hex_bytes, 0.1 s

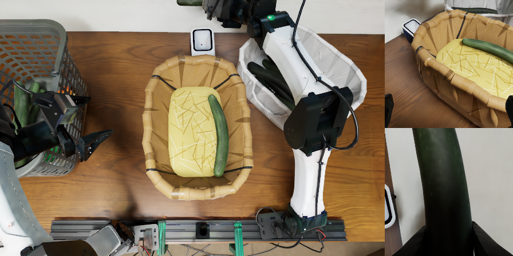R 88 532 592, -48 44 76, 14 -82 55, 33. L -209 483 195, 72 41 56, 61 0 -79, 96. Camera 789, 1 94 33, 100 -2 0

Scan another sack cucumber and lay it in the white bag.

6DA7E874284C76F8C6FFF80080080080080080000C
